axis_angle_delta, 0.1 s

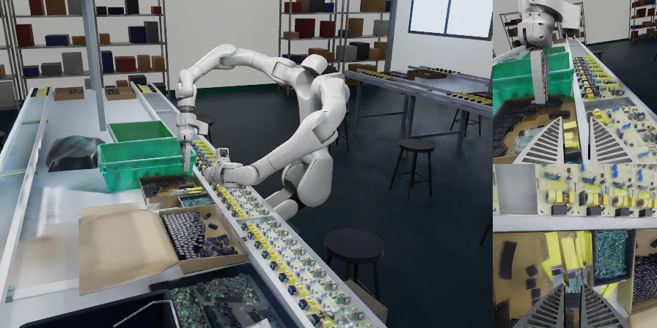R 536 -116 140, 14 37 -92, -1 93 37, 19. L 464 23 162, -3 -95 -32, -99 8 -14, 33. Camera 912 1686 826, -32 -88 -34, -94 34 0

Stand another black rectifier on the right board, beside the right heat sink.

right position: -1.6 1.4 0.3; rotation: 0.12 -0.42 0.90 16.8; gripper: 0.7
left position: 0.0 0.0 0.0; rotation: 0.42 0.88 -0.20 0.1; gripper: 3.5
